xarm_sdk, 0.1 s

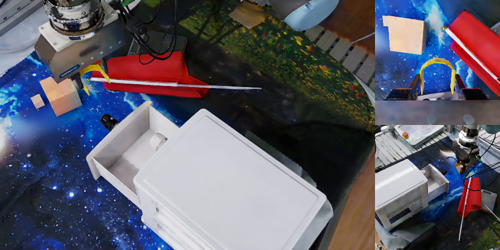R 500 -91 110, 1 3 -100, -97 24 0, 50. Camera 775 327 754, -41 -28 -87, -61 79 4
arm.set_servo_cartesian([500.3, -91.1, 109.8, -179.9, 1.8, -103.9])
arm.set_gripper_position(391)

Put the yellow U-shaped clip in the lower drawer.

arm.set_servo_cartesian([538.8, 26.2, 139.1, -180.1, 3.4, -95.2])
arm.set_gripper_position(302)
